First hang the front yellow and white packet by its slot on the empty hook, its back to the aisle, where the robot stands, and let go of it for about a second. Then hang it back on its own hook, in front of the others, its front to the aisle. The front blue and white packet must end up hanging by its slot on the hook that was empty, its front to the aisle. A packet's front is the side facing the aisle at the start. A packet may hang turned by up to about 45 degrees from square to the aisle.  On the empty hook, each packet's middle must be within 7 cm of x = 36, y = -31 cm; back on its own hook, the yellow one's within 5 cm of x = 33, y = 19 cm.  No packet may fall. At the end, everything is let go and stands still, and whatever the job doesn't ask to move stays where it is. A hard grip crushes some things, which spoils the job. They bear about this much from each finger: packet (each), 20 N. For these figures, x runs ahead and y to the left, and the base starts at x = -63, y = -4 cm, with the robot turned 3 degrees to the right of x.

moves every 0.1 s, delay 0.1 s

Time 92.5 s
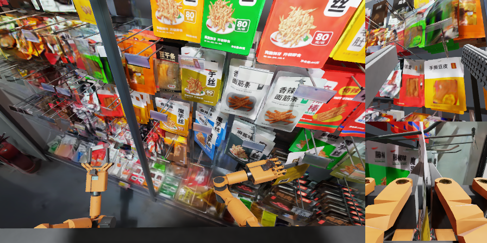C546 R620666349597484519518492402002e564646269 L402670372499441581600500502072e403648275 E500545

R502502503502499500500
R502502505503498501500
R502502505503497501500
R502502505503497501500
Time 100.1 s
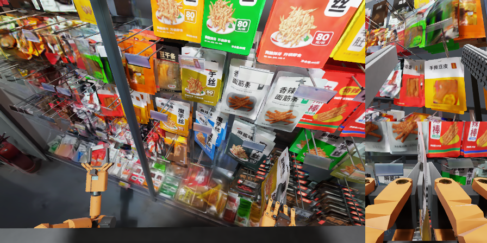C546 R578637311542497591591499458002e598639183 L402670372499441581600500502072e403648275 E500545

R473486513500482500500
R472487516501482500500
R473487518502482500500
R484493511501490499500
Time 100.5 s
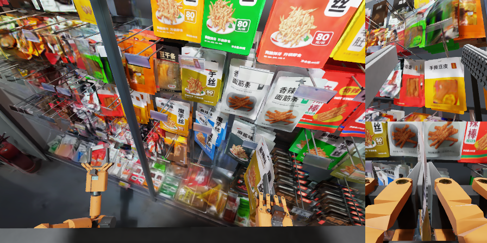C546 R565631317516497599599499484002e608638182 L402670372499441581600500502072e403648275 E500545

R485494511502491499500e508502505
R476490517502485500500
R482493512501489500500
R482494513502489500500
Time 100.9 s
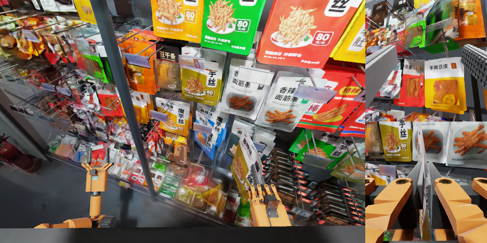C546 R557628323498495600600499502002e614639187 L402670372499441581600500502072e403648275 E500545

R476490518503486500500
R483492513502490500500e505505511
R484492514501490500500e502505510
R478489519502486501500
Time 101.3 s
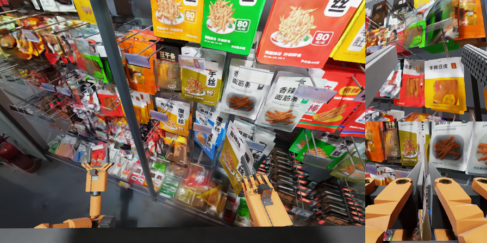C546 R547625329478493597598498521002e618642194 L402670372499441581600500502072e403648275 E500545

R482491514502489501500
R483488515502490500500e493507511
R480484520503487501500e482510512
R482486516502488503500
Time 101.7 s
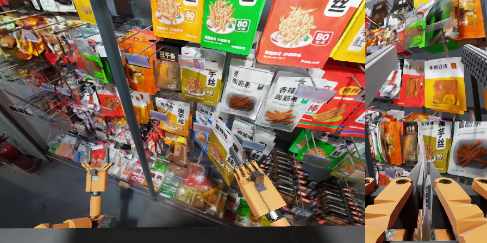C546 R538619337461489591592498539002e621645205 L402670372499441581600500502072e403648275 E500545

R481481520503487503500
R475474527504484503500
R473468531505482502500
R473466531505482502500
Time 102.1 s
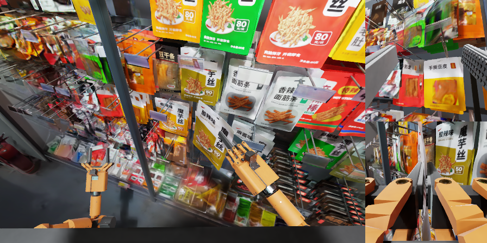C546 R528609347442483580581500559002e630647232 L402670372499441581600500502072e403648275 E500545

R473465531505483503500
R473465531505483504500
R485481518503491502500
R496493505
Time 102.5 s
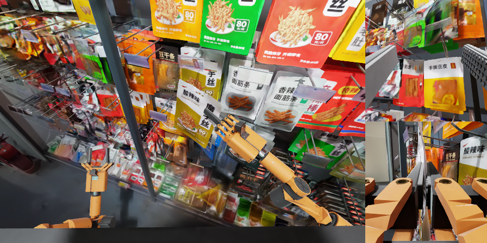C546 R519597359428476565567499574002e637642260 L402670372498441581600500502072e403648275 E500545

Re503498503
hold
hold
hold
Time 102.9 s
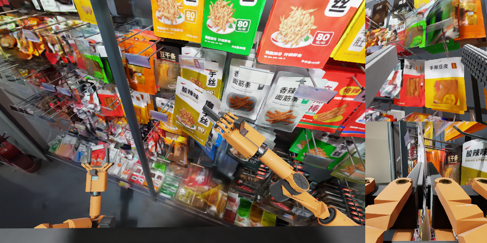C546 R518597358428476564567499574002e637641262 L402670372499441581600500502072e403648275 E500545

hold
hold
R493499508495495502500
R485498516489491504500
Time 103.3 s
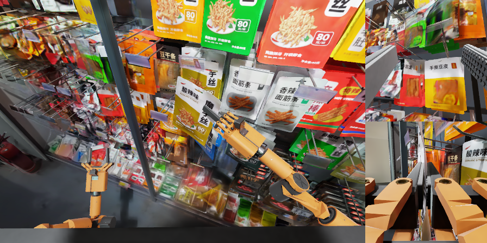C546 R517597359426477563564503577002e639639266 L402670372499441581600500502072e403648275 E500545

R486498520489491503500
R489496521491492502500
R495497521493493502500
R499498521495494502500
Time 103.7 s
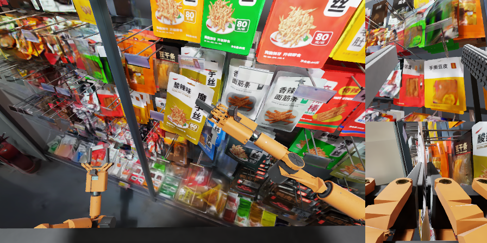C546 R512595368419482556554517583002e642630281 L402670372499441581600500502072e403648275 E500545

R504498523497496502500
R507499522498497502500
R506496517498498501500e493503503
R503493511498498501500e494503503
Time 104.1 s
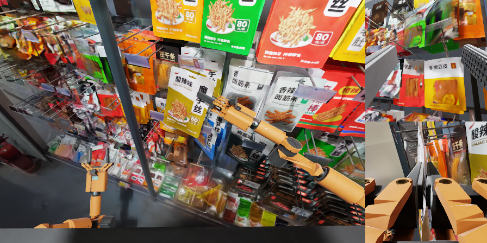C546 R514595377417483553549523584002e642626286 L402670372499441581600500502072e403648275 E500545

R502492506
R501489502
R500488501
R501489502
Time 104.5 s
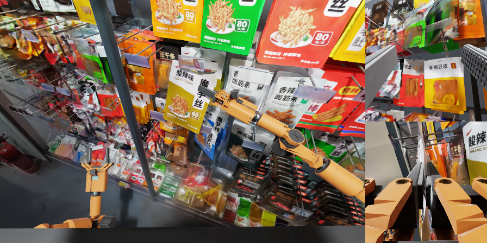C546 R515590379417483552548524584002e642624289 L402670372499441581600500502072e403648275 E500545

R501488502
R500487502
R500493501e500497503
R500498501e498503499
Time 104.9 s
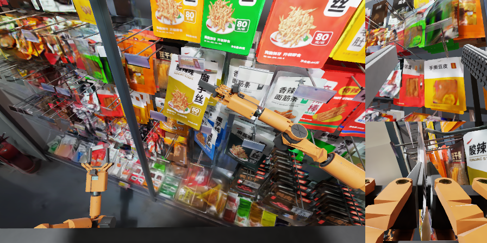C546 R515585379417482552548524585002e644620292 L402670372499441581600500502072e403648275 E500545

hold
hold
hold
hold
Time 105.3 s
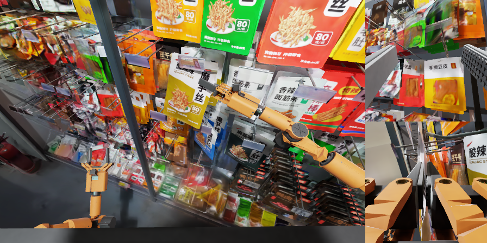C546 R515585379417483552548523585002e644621292 L402670372499441581600500502072e403648275 E500545

R501502499
R501503499
R500502500
hold
hold
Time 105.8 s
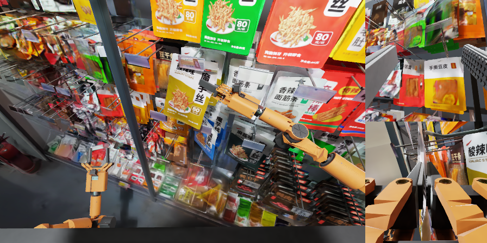C546 R515586379417483552548524584002e644621291 L402670372499441581600500502072e403648275 E500545

hold
R501501503
R502501505
R502500505
R502500505
R502500505
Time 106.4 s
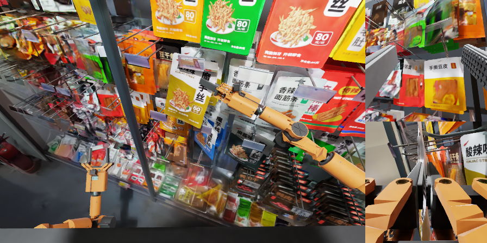C546 R516586381417483552548523584002e643622291 L402670372499441581600500502072e403648275 E500545

R502500505
R501501504e494507498
Re494507498
hold
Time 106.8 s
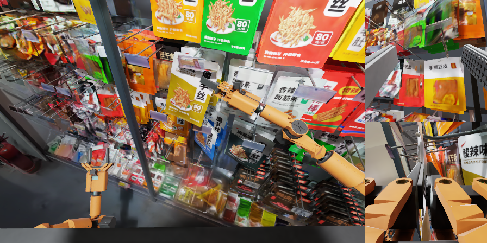C546 R517586383417483552548523585002e642623291 L402670372499441581600500502072e403648275 E500545

hold
hold
R501503504503502498500
R503506509506504496500
R504507511507504496500
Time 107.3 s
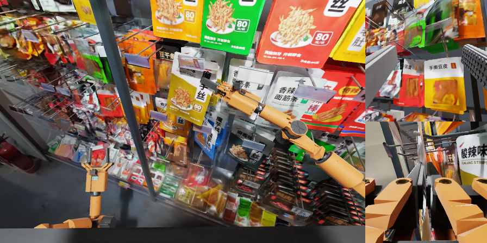C546 R517587385418483554551518584002e640625290 L402670372499441581600500502072e403648275 E500545

R504507510506504497500
R504506510505503497500
R504505511505503497500
R502503506503502498500
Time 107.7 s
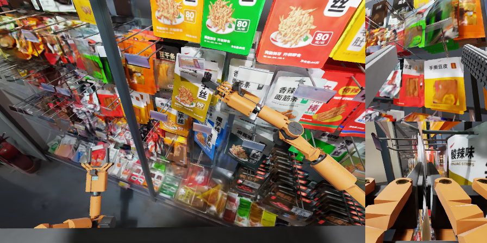C546 R519589390420482557556507582002e637628289 L402670372499441581600500502072e403648275 E500545

R501502505502502499500
R503501508503502498500
R502502508502502498500
R501501504
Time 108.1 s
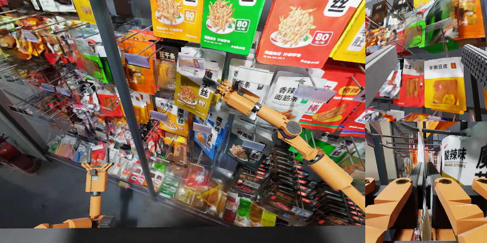C546 R520590392421482558559504581002e635629289 L402670372499441581600500502072e403648275 E500545

R501501503501500499500e494505498
R502501504502501499500e493506498
R502500505502502499500
R502501505502501499500
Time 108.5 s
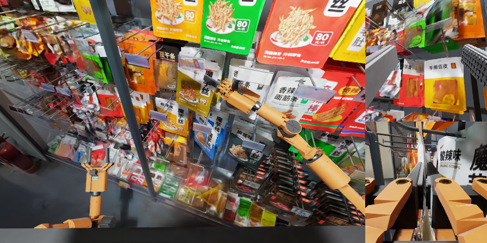C546 R521590394422482559560501580002e633630289 L402670372499441581600500502072e403648275 E500545

R502501504502501499500
R501502502
hold
hold
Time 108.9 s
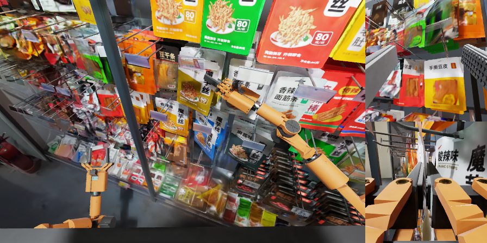C546 R521590395422481560561499579002e632631289 L402670372499441581600500502072e403648275 E500545

hold
R499500500500500500540
R500500500500500500540
R500500500500500500532
R500500500500500500513
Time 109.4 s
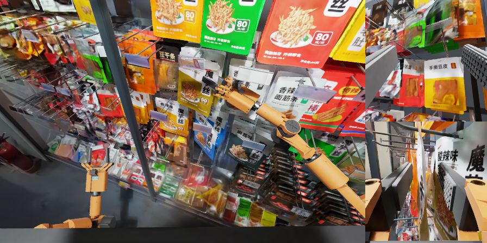C546 R521590395422481560561499579042e632631289 L402670372499441581600500502072e403648275 E500545

hold
hold
hold
hold
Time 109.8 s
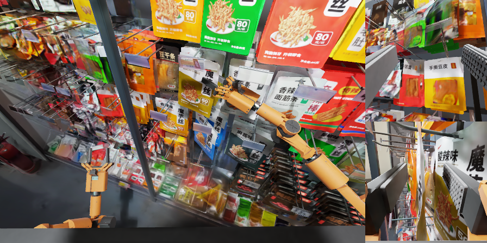C546 R521590395422481560561499579044e633631288 L402670372499441581600500502072e403648275 E500545

R511500491
R523501482
R517502489
R515503487
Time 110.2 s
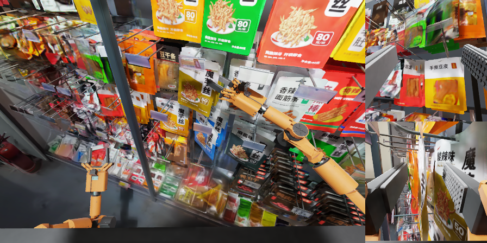C546 R528591391422481560561499579044e638631283 L402670372499441581600500502072e403648275 E500545

R521503478
R514503485
R510507483500499500500
R511509472
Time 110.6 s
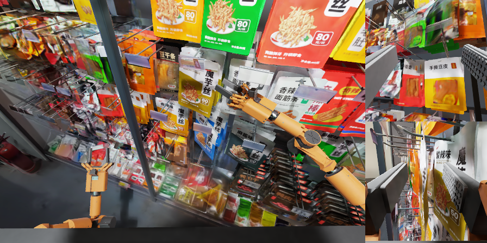C546 R533592384422481560561499579044e642632276 L402670372499441581600500502072e403648275 E500545

R511511474
R508514474e500512469
R507517472e497515464
R507518471
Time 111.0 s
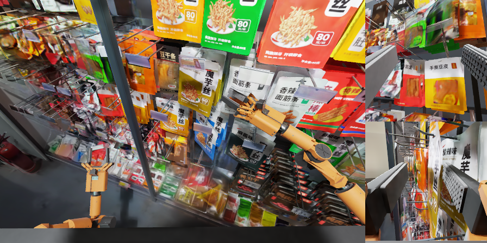C546 R537596373422481559560499580044e645636264 L402670372499441581600500502072e403648275 E500545

R504512483
R504515486
R506521480
R506527476500501501500
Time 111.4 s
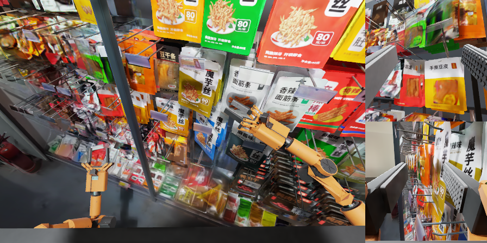C546 R539603364422481559560498580044e643640252 L402670372499441581600500502072e403648275 E500545

R506529480499502501500
R506531483499503501500
R506532484499503500500
R503520490
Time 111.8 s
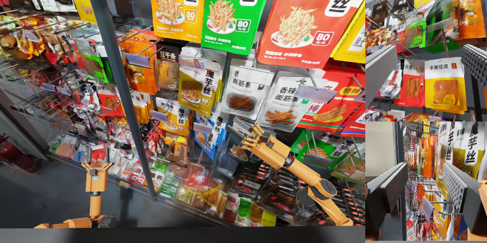C546 R542615356423481561563497578044e637644237 L402670372499441581600500502072e403648275 E500545

R504520492499503501500e481508477
R505528491500504500500e472510470
R505535488499504500500
R503522492
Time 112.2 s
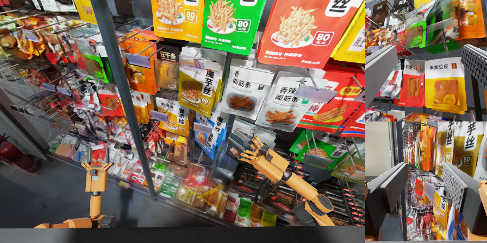C546 R544626352426481565566498575044e629647225 L402670372499441581600500502072e403648275 E500545

R503522494499504501500
R505529495500506501500
R504535493500506501500
R502522495499504501500
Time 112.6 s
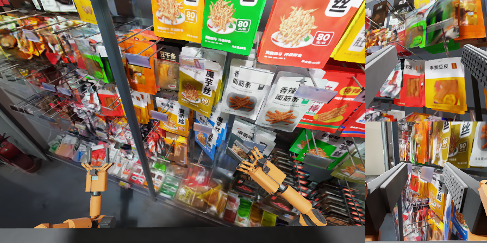C546 R546638349431481570571497570044e620649217 L402670372499441581600500502072e403648275 E500545

R502521498499505501500
R504530499500507500500
R503534498499508501500
R502521499500505501500e471502492
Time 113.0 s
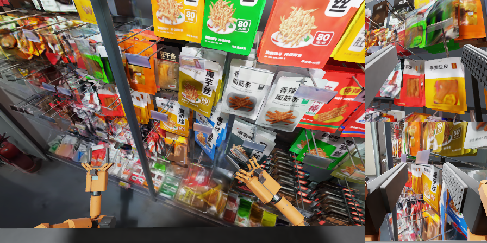C546 R547651348439481577578498562044e608650211 L402670372499441581600500502072e403648275 E500545

R502518500500505501500
R502519501500505500500
R501517501499504500500
R500512502500504500500
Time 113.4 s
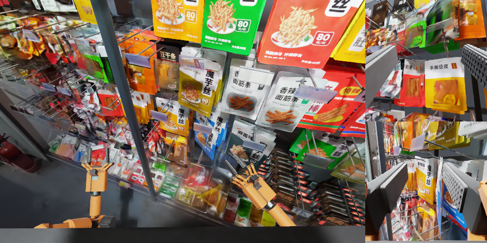C546 R548658349444481580582498557044e598651209 L402670372499441581600500502072e403648275 E500545

R501511501500503501500
R501509500500503501500
R501507501
R501505501
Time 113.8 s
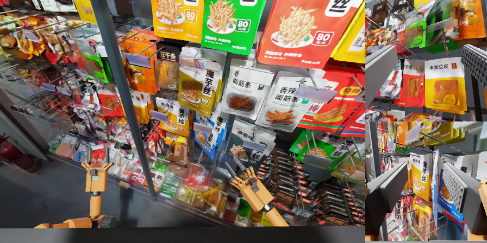C546 R548662349447481583584498554044e594651208 L402670372499441581600500502072e403648275 E500545

R500505500500502500500
R500505500e489500498
R500506500
R501504500500501500500
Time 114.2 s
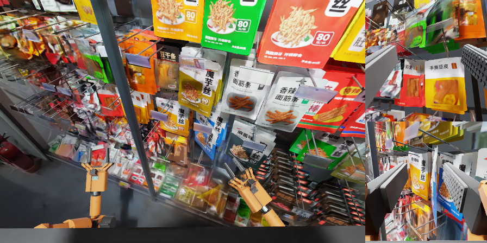C546 R548664349449481584585498552044e591651209 L402670372499441581600500502072e403648275 E500545

hold
hold
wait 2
R496501515
R493501530
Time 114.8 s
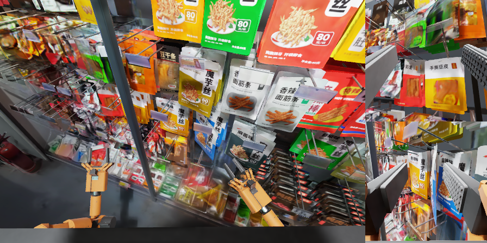C546 R548666351449481584586499551044e590652211 L402670372499441581600500502072e403648275 E500545

R494499527500501500500
R494499527
R494500528
R495499526
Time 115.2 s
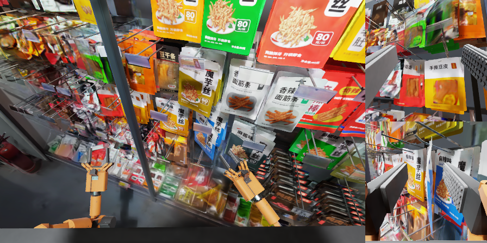C546 R546666362450481585586498550044e588654219 L402670372499441581600500502072e403648275 E500545

R497498515
R497500511e493501509
R497500514e492501512
R497499513
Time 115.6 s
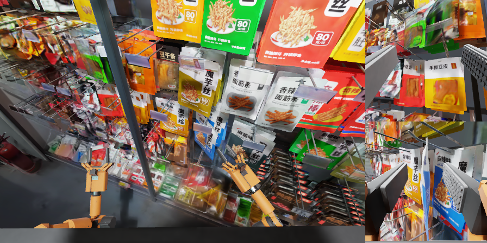C546 R544665370450481585586498550044e586655227 L402670372499441581600500502072e403648275 E500545

R497499510499500501500
R498500508
R499500507
R499500506
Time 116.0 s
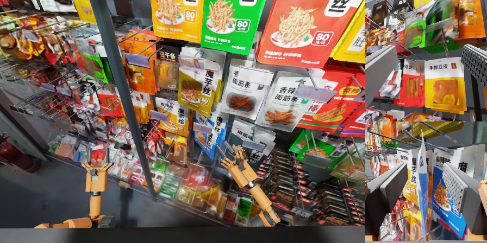C546 R543665373450482585586499550044e585655230 L402670372499441581600500502072e403648275 E500545

R499500505
R499500506
R499500505
R499500503
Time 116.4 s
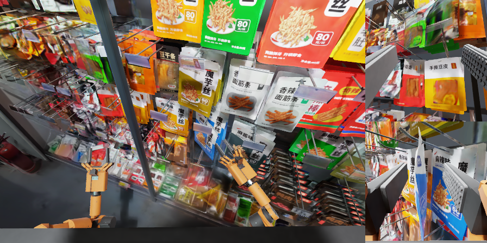C546 R543665376450481585586499550044e585655232 L402670372499441581600500502072e403648275 E500545

hold
hold
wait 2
R493500508
R487500516500501500500
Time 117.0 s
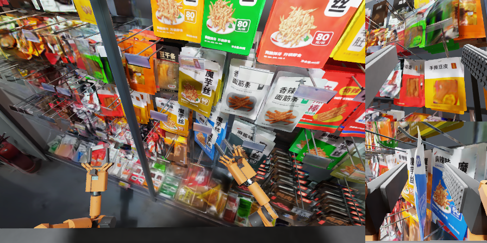C546 R542665377451482585586500550044e584655234 L402670372499441581600500502072e403648275 E500545

R486499517
R488500514
R491500511
R495500507
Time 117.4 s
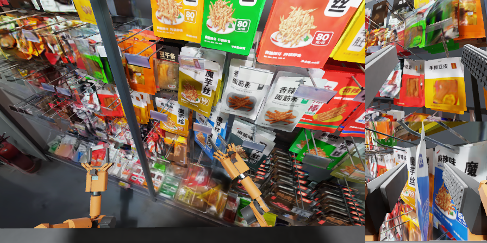C546 R536665383451482585587500550044e580655240 L402670372499441581600500502072e403648275 E500545

R496499506
R495500506
R495500506
R496500504501500499500
